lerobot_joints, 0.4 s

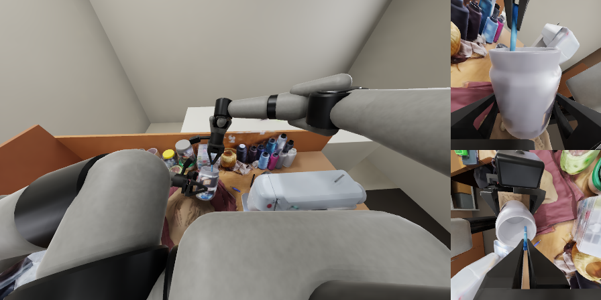R joints -73 0 -78 -69 31 49 -72, 418 115 214, -46 19 -87, 89 11 -45, 6. L joints -9 76 -41 -107 58 2 -68, 345 147 144, -7 -97 -22, -78 -8 62, 86. Torso joints 659. Base. Camera 63 62 653, 70 -1 -72, -1 -100 0
{"right_j1.pos": -73.5, "right_j2.pos": 0.3, "right_j3.pos": -78.5, "right_j4.pos": -69.3, "right_j5.pos": 31.1, "right_j6.pos": 48.8, "right_j7.pos": -72.5, "right_grip.pos": 6, "left_j1.pos": -8.6, "left_j2.pos": 76.4, "left_j3.pos": -40.6, "left_j4.pos": -107.5, "left_j5.pos": 57.8, "left_j6.pos": 2.1, "left_j7.pos": -68.1, "left_grip.pos": 96, "t1.pos": 658.8, "forward.pos": 0.0, "left.pos": 0.0, "turn_left.pos": 0.0}

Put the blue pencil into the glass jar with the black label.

{"right_j1.pos": -72.5, "right_j2.pos": 0.3, "right_j3.pos": -78.9, "right_j4.pos": -70.0, "right_j5.pos": 31.5, "right_j6.pos": 49.2, "right_j7.pos": -70.9, "right_grip.pos": 0, "left_j1.pos": -8.6, "left_j2.pos": 76.4, "left_j3.pos": -40.6, "left_j4.pos": -107.5, "left_j5.pos": 57.8, "left_j6.pos": 2.1, "left_j7.pos": -68.1, "left_grip.pos": 51, "t1.pos": 658.8, "forward.pos": 0.0, "left.pos": 0.0, "turn_left.pos": 0.0}
